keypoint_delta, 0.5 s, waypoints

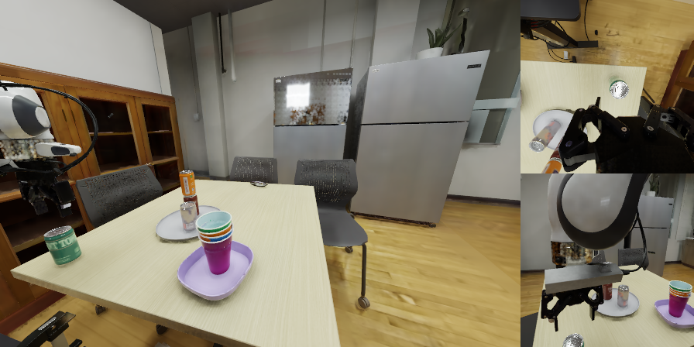R -609 229 434, -1 100 -2, -98 -1 18, 87. Camera 388, -1 27 96, 100 3 0

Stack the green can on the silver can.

R491560496502499502503502503
